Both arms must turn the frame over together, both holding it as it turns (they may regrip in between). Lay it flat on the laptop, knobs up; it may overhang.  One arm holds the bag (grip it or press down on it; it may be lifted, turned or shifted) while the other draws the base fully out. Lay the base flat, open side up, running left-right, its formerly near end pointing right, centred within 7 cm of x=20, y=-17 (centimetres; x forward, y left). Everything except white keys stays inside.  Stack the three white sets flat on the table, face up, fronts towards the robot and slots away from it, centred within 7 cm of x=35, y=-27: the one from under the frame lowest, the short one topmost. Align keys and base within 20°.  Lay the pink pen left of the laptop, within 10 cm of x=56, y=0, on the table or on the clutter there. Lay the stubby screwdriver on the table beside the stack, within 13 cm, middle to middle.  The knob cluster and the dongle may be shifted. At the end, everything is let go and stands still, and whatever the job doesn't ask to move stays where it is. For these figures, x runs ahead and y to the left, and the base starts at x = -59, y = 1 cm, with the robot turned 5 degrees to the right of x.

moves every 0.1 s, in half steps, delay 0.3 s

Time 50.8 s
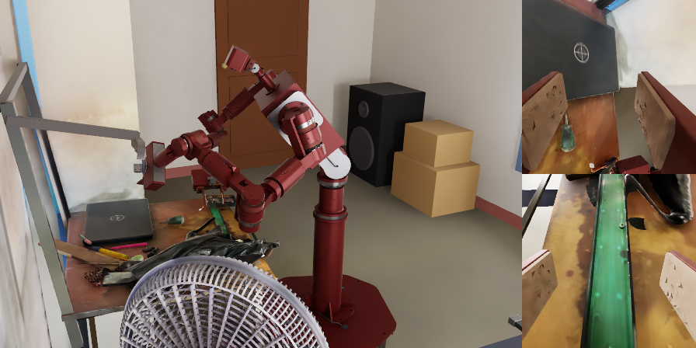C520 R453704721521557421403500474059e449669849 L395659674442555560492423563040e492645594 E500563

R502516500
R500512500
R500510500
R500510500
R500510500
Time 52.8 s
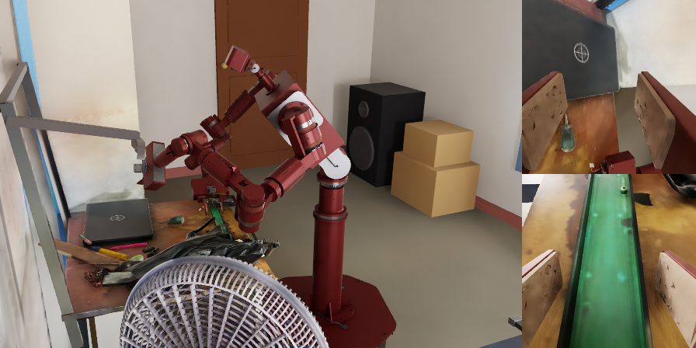C520 R453713721521557421403500475055e453674849 L395659674442555560492423563040e492645594 E500563

R500504502
hold
hold
hold
hold
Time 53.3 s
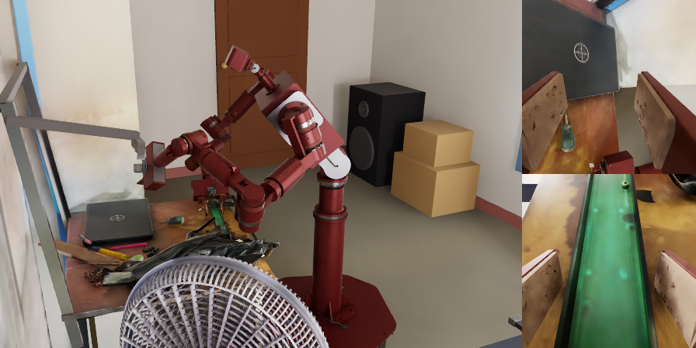C520 R453714721521557420403500475055e453674849 L395659674442555560492423563040e492645594 E500563

R500500500500500500460
R500500500500500500460
R500500500500500500464
R500500500500500500464
R500500500500500500464
hold
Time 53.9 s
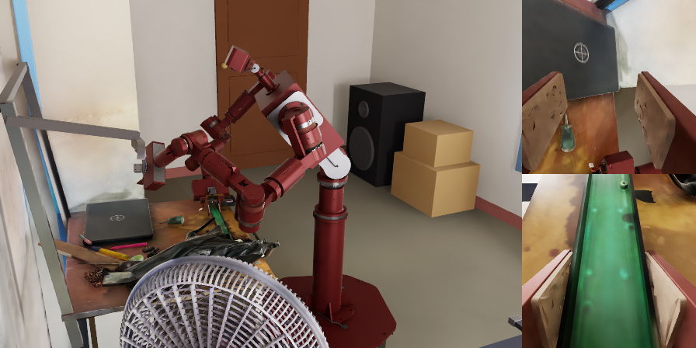C520 R453714721521557420403499474037e453674849 L395659674442555560492423563040e492645594 E500563

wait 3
R500494500
R500486500
R505482507
R509480513
R508480517
R510480517
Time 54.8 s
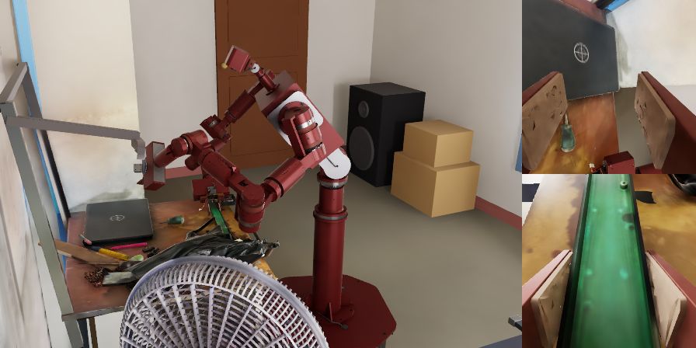C520 R453713721521557421403500475037e453674849 L395659674442555560492423563040e492645594 E500563

R510480517
R507486513
R503482508
R503474506
R503472506
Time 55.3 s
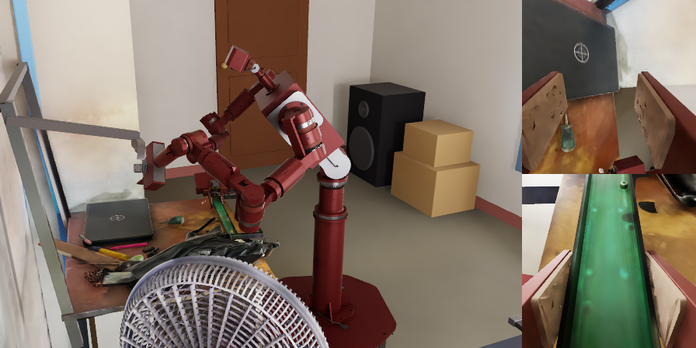C520 R456708725521557421403500475037e451672853 L395659674442555560492423563040e492645594 E500563

R503474508
R503474508
R502482504
R500492500
hold
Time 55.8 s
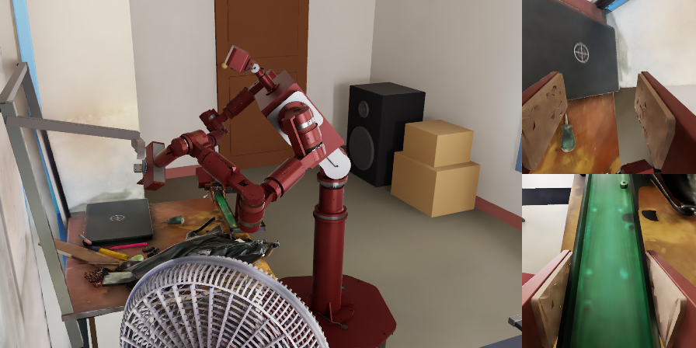C520 R457702727521558421403500474037e449669856 L395659674442555560492423563040e492645594 E500563

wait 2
R488490497e498498498
R461460488494504497490e497498492
R430420481486506495490e495496485
R405384481479504492490e494494477
R395356488471504489490e493492473
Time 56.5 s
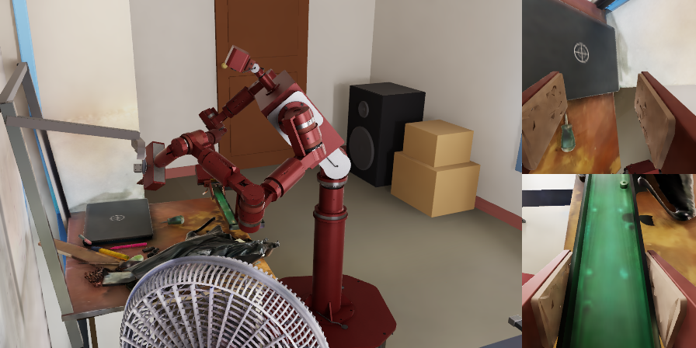C520 R455698727521557420403500475037e448668855 L395659674442555560492423563040e492645594 E500563

R394340500465504489490e493492473
R398336514461502490490e492490475
R413350526461500492490e492490477
R435380530468500495490e494492483
R462428522480500498490e497494490
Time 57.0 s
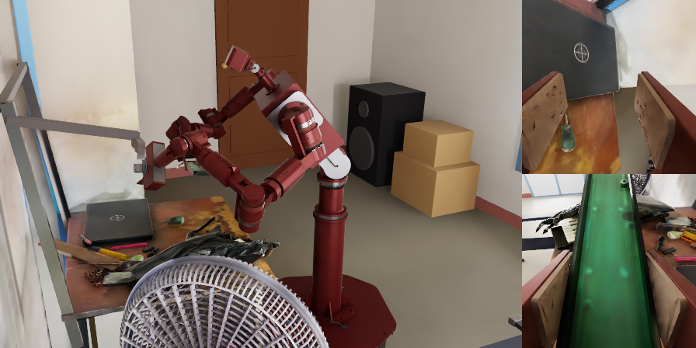C520 R430664725522534408403502478037e446666850 L395659674442555560492423563040e492645594 E500563

R487472509492500499490e498498498
R498494502
hold
hold
hold
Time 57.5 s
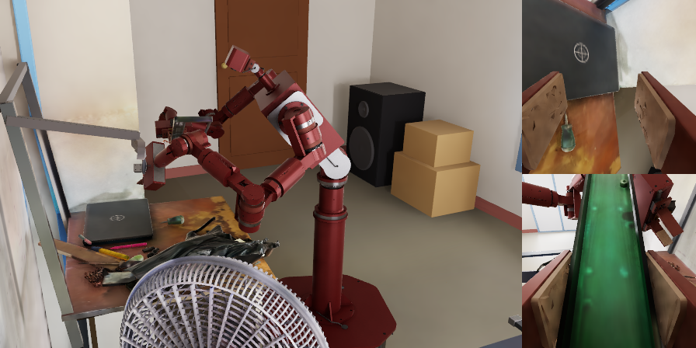C520 R418643730523515404403500477037e445664846 L395659674442555560492423563040e492645594 E500563

L503502506504500496500e498502502
L514508521515500487500e500508504
L528516541529500475500e499516506
L540520560540500462500e501524510
L551516573551500453500e501532514
L559508578560500444500e507538515
L563498578565498436500e508542517
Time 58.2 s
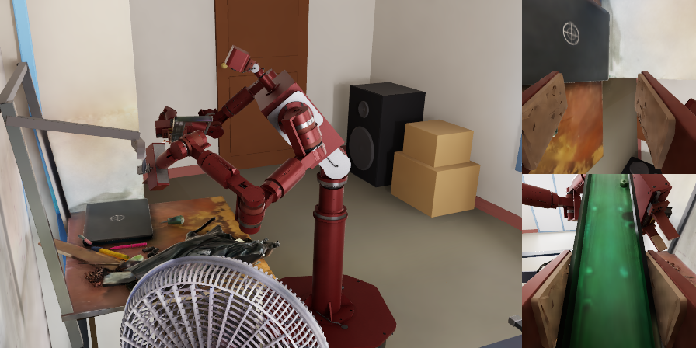C520 R418643730523514404403500477037e445664846 L399660680449553568481416550040e493647595 E500563

L561484576565498432500e510544517
L556472568567500428500e512544519
L547462553565502428500e514544519
L539456538563502430500e516542520
L528454527559502435500e518538518
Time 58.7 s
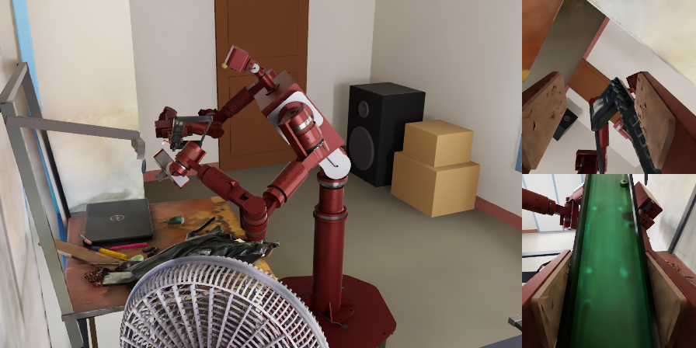C520 R418643730523514404403500477037e445664846 L414659701472527592432427501040e494657599 E500563

L517458514550504443500e517534516
L510462505541504452500e515528515
L506472501532502465500e513520511
L502486500518502480500e508512505
L500496500507500495500e502504502
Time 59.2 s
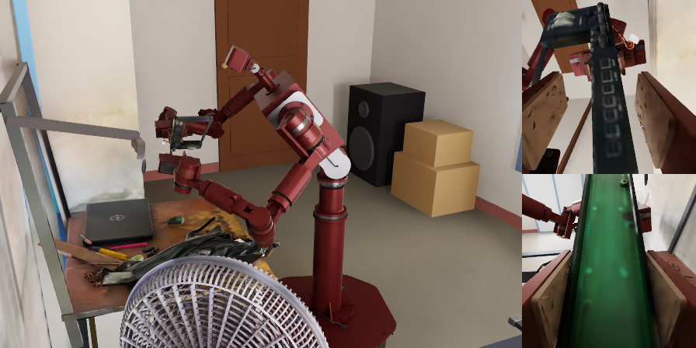C520 R418643730523514404403500477037e445664846 L422647708479490597404485478040e498666603 E500563

hold
hold
hold
hold
L499490506500500500516
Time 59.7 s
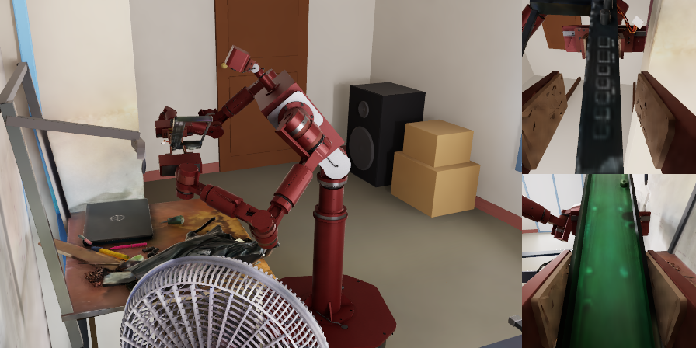C520 R418643730523514404403500477037e445664846 L422644708478481596403500478040e499669604 E500563

L499480510500500500516
L499474512
L499474514
L499474514
L499474512
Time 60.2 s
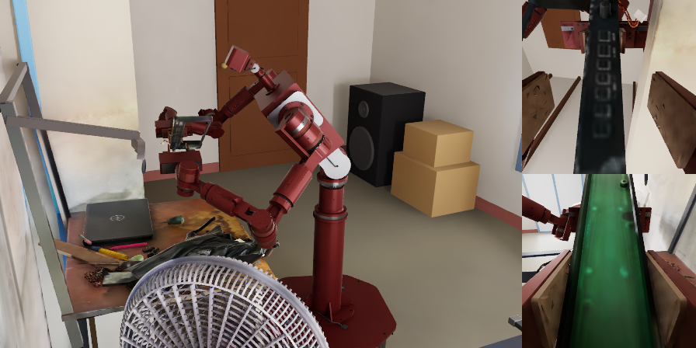C520 R418643730523514404403500477037e445664846 L422641710478481596403500478056e498668604 E500563

L499474512
L499484508
L500496502
hold
hold
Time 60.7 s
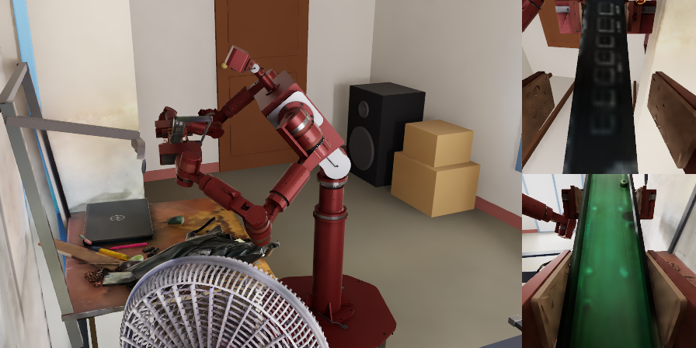C520 R418643730523514404403500477037e445664846 L422635713478481596403500478056e495665604 E500563

hold
L500500500500500500460
L500500500500500500460
L500500500500500500464
L500500500500500500464
L500500500500500500464
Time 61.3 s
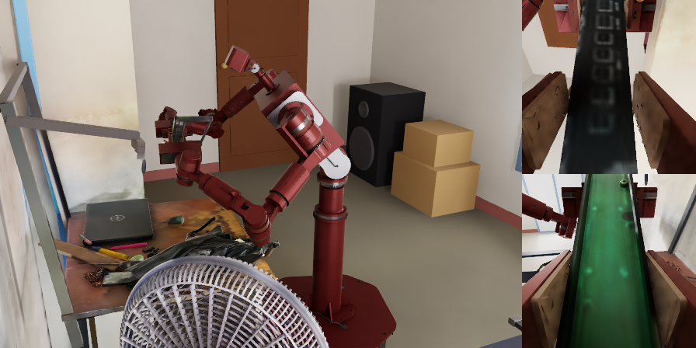C520 R418643730523514404403500477037e445664846 L422635713478481596403500477037e495665604 E500563

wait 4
R500500500498508516490 L500502500499508514490
R500500500499514530490 L498502500497516528490
R500500502499516534490 L498502500499518532490
R500498502496516536490 L500500502499516534490
R500498502496516536490 L500500502499516534490
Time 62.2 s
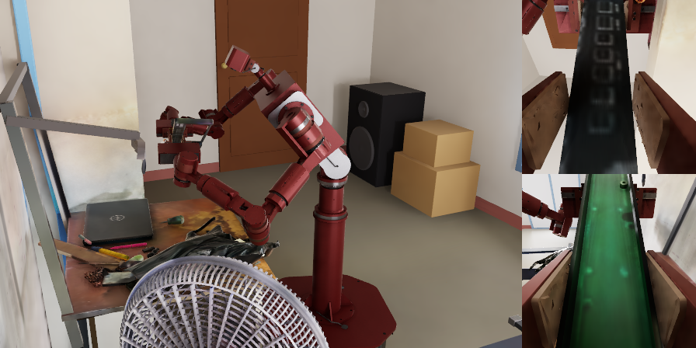C520 R418643729518516403402493481037e445665848 L422635712483480596402493481037e493666606 E500563

R500500502499516534490 L498500500499516534490
R500500502499516534490 L498500500499516534490
R500498502499514534490 L498500502497516534490
R500498502498514536490 L500500502497516534490
R500500502496514536490 L500500500496514536490
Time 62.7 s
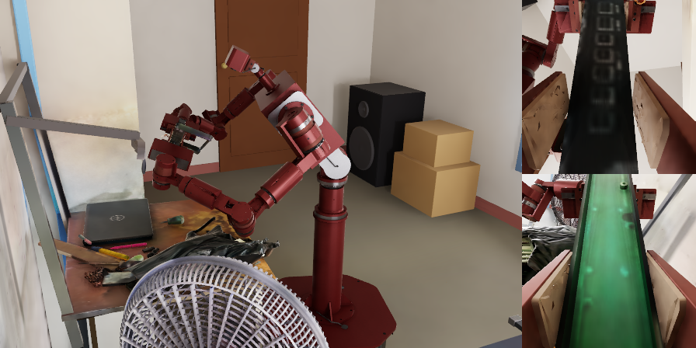C520 R418642729498516401408460496037e448669854 L421636712504480598408461496037e483666616 E500563

R500500500496514536490 L498500500496514536490
R500498500498514536490 L498500500499514534490
R500498502498512536490 L498500502498514536490
R500498502496512536490 L498500502496512536490
R500498500496512536490 L500498500496512536490
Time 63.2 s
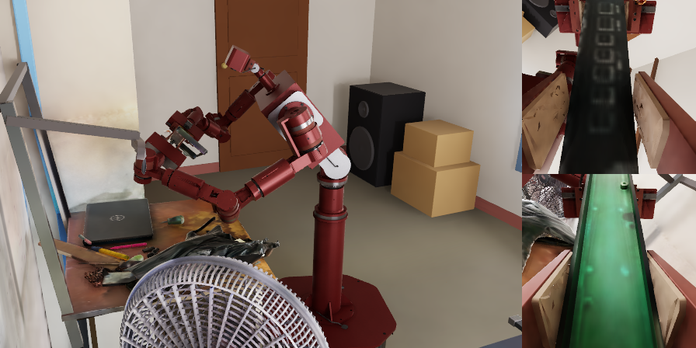C520 R417642730480510402427433508037e452674857 L421636712523487596426433508037e471660624 E500563

R500498500496512536490 L498498500496512536490
R500500502496512536490 L498498500496512536490
R500500500499510534490 L500498502498512536490
R500498500499510534490 L500498500498510536490
R500498500496510536490 L500498500496510536490
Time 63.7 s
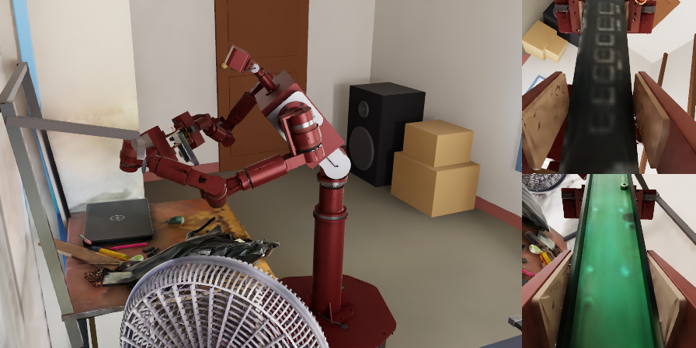C520 R417641730468498405455412517037e457679858 L420636712536499593454413517037e462650631 E500563

R500500500496510536490 L500500500496510538490
R500500502496510536490 L498500502496510538490
R502498502496508536490 L498498502496510536490
R502498500496508536490 L500498500496508536490
R500500498498508536490 L500500500498508538490
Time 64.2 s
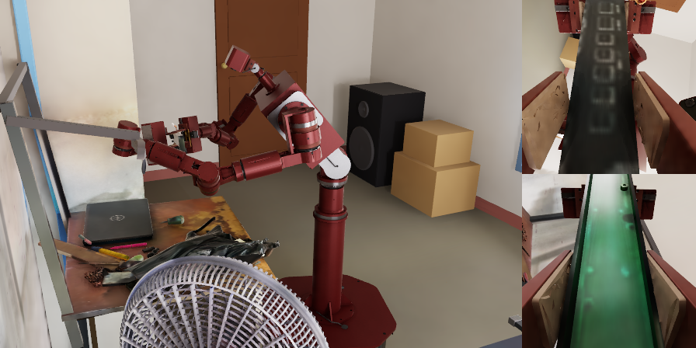C520 R417640730462484409490403522037e460682860 L420636712542515589489403522037e457641635 E500563

R500500500498508536490 L500500500498508538490
R500496500496506536490 L500500500496508538490
R500498500496506538490 L500500500496506538490
R502498500496506538490 L500500500498506538490
R502498500498506538490 L500500498498506538490
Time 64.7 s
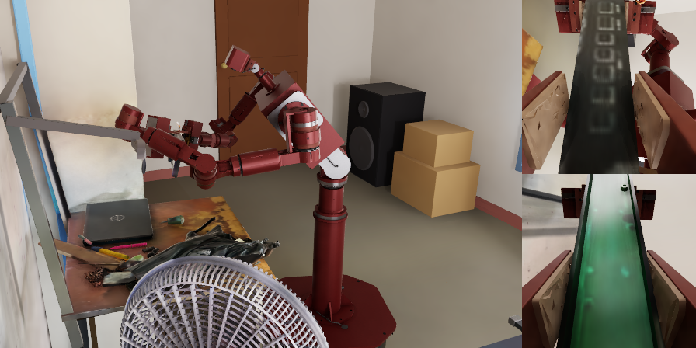C520 R417640730464468412525406524036e459680862 L420636712541532585524406524037e455636636 E500563

R500496500498506538490 L500500500496506538490
R500496500496504538490 L500500500496506538490
R502496500496504538490 L500500500496504538490
R502496500496504538490 L502500500498504538490
R502498498498504536490 L502500500498504538490
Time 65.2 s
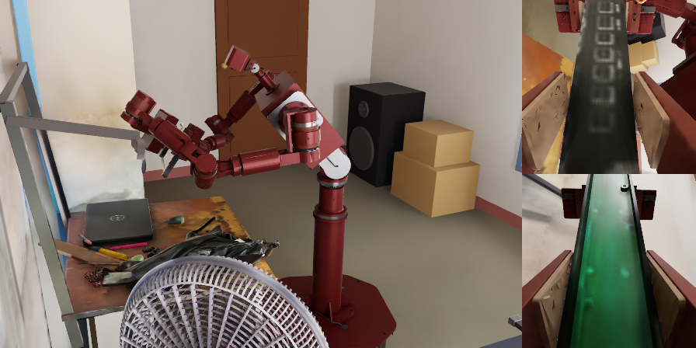C520 R417639731473454415557422524036e455676862 L420636712532548582556421524037e456634632 E500563

R502498498498504536490 L500500500496504538490
R500498500496502538490 L500500498496504538490
R502496500496502538490 L500502498498502538490
R502496498498502538490 L502502500498502538490
R500498498498502538490 L502502500496502538490
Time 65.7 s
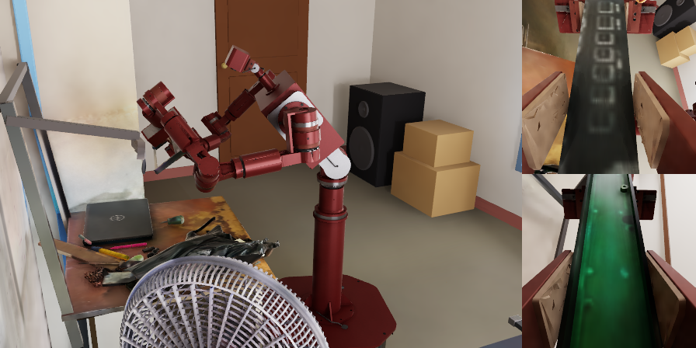C520 R417638731487445418582447523036e452673858 L421636713516559579581447524037e459635627 E500563

R500496498496502540490 L500502498496502538490
R502496498496500538490 L500502500498502538490
R502496498496500538490 L502502500498502538490
R502496498496500538490 L502502500496500538490
R502496500498500522490 L502500500498500522490
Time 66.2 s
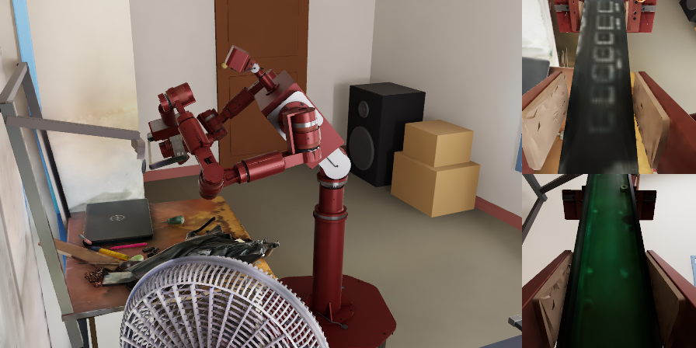C520 R417638731506442419595479522036e448668851 L421637712495563577595480523037e463639621 E500563

hold
hold
hold
R500500500500500500520
R500500500500500500520
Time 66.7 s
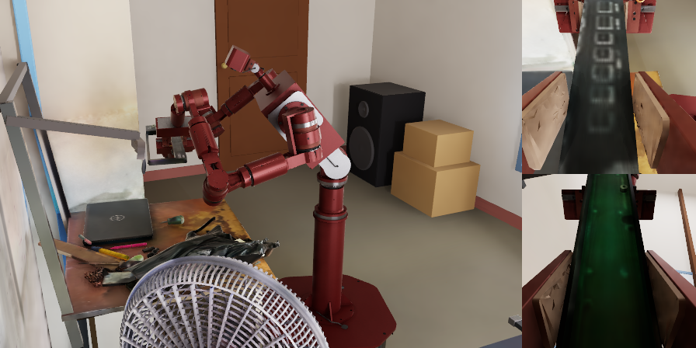C520 R417638730518443420597500522036e445664846 L421637712483562576597500522036e466642618 E500563

R500502500500500500513
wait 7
L500488500
L500476500
L498484500
L498484500
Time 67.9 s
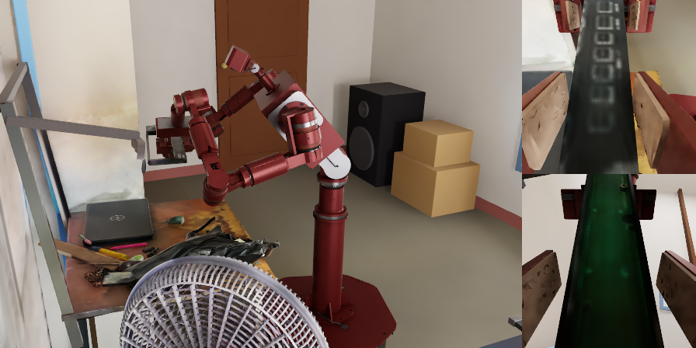C520 R417638730518443420597500522057e445664845 L421637712483562576598499522036e466642618 E500563

L500476500
L500470500
L500472500
L500484500
L500496500
